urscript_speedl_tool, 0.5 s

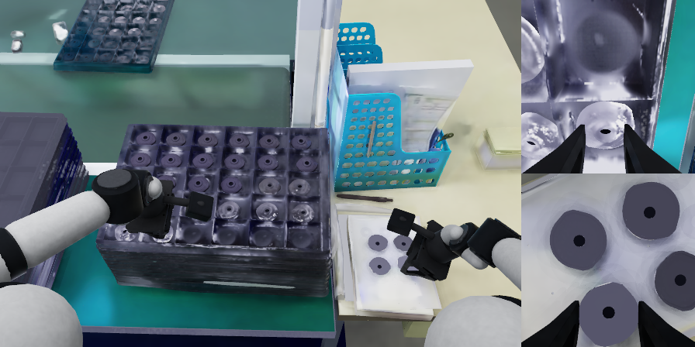R 292 894 501, -37 91 19, 45 0 89, 39. L -195 788 515, 3 100 9, -8 10 -99, 26. Camera 949, -1 77 64, 100 1 0

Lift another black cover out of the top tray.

speedl(in_tool([0.001, 0.001, -0.001, 0.00, -0.01, 0.00]), a=5) # right
rq_move(114) # right
speedl(in_tool([-0.002, -0.003, -0.001, 0.00, -0.01, 0.00]), a=5) # left
rq_move(228) # left
